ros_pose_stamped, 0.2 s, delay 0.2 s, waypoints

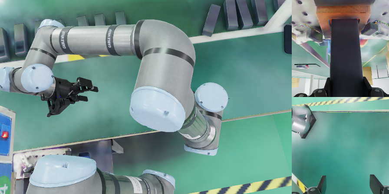R 422 -87 152, -57 -36 -74, 47 60 -64, 71. L 467 319 119, 75 47 -46, -53 85 0, 50. Camera 107 63 1045, 12 -25 -96, -90 -44 0
right_pose: {position: {x: 0.4221, y: -0.0868, z: 0.1522}, orientation: {x: -0.340, y: -0.870, z: 0.287, w: 0.213}}
right_gripper: {position: 0.0705}
left_pose: {position: {x: 0.4673, y: 0.3194, z: 0.1191}, orientation: {x: -0.237, y: 0.821, z: 0.142, w: 0.499}}
left_gripper: {position: 0.0497}

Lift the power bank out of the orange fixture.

right_pose: {position: {x: 0.4222, y: -0.0866, z: 0.1522}, orientation: {x: -0.341, y: -0.869, z: 0.287, w: 0.214}}
right_gripper: {position: 0.0700}
left_pose: {position: {x: 0.4481, y: 0.3077, z: 0.1273}, orientation: {x: -0.231, y: 0.825, z: 0.140, w: 0.497}}
left_gripper: {position: 0.0702}
